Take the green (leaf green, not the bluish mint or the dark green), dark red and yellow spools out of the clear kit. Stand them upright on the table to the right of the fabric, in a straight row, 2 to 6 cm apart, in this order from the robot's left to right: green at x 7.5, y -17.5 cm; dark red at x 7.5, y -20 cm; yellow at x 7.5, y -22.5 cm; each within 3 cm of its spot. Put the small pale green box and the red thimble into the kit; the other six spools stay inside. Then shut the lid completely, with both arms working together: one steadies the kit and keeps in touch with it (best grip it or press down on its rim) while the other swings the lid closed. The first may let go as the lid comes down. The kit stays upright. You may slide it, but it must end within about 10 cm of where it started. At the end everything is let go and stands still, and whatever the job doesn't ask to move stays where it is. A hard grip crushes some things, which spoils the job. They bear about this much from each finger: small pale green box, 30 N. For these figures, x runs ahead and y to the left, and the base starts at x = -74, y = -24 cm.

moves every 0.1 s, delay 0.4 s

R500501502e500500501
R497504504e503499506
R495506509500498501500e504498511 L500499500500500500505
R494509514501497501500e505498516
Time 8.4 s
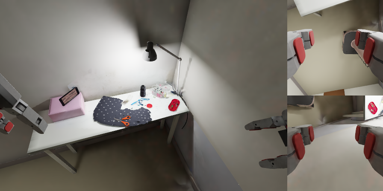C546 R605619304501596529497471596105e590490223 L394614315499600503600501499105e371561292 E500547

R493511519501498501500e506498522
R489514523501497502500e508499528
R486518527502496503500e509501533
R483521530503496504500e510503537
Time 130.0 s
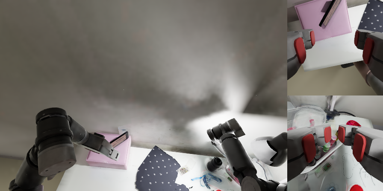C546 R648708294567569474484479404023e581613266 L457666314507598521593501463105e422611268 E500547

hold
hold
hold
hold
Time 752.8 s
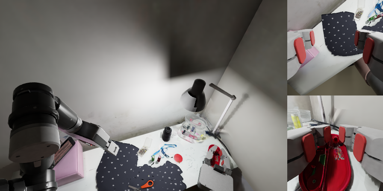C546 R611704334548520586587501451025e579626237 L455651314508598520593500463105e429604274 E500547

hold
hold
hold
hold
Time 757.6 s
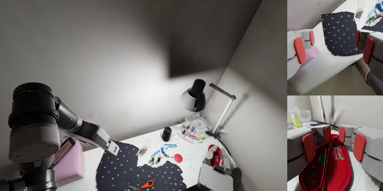C547 R611704334548520586587501451025e579626237 L455651314508598520593500463105e429604274 E500547

hold
hold
hold
hold
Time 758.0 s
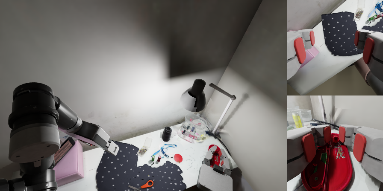C546 R610704333548520586587501451025e578626237 L455651314508598520593500463104e429604274 E500547

hold
hold
hold
hold
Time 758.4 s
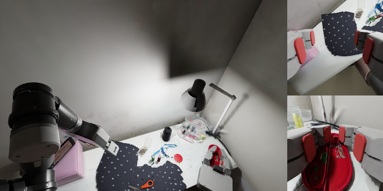C546 R610704333548520586587501451025e578626237 L455651314508598520593500463105e429604274 E500547

hold
hold
hold
hold
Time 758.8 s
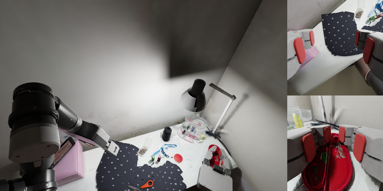C546 R610704333548520586587501451025e578626237 L455651314508598520593500463105e429604274 E500547

hold
hold
hold
hold
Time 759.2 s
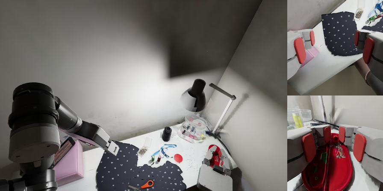C546 R610704333548520586587501451025e578626237 L455651314508598520593500463104e429604274 E500547

hold
hold
hold
hold
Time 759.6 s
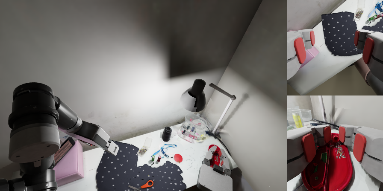C546 R610704333548520586587501451025e578626237 L455651314508598520593500463105e429604274 E500547

hold
hold
hold
hold
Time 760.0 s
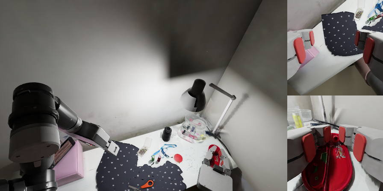C546 R610704333548520586587501451025e578626237 L455651314508598520593500463105e429604274 E500547

hold
hold
hold
hold
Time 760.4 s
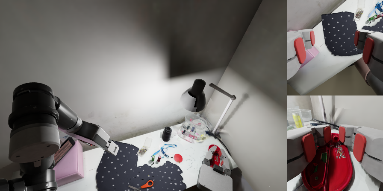C546 R610704333548520586587501451025e578626237 L455651314508598520593500463105e429604274 E500547

hold
hold
hold
hold
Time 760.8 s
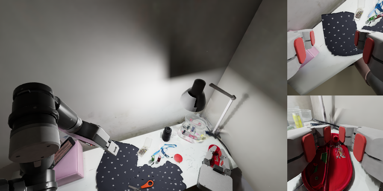C546 R610704333548520586587501451025e578626237 L455651314508598520593500463105e429604274 E500547

hold
hold
hold
hold
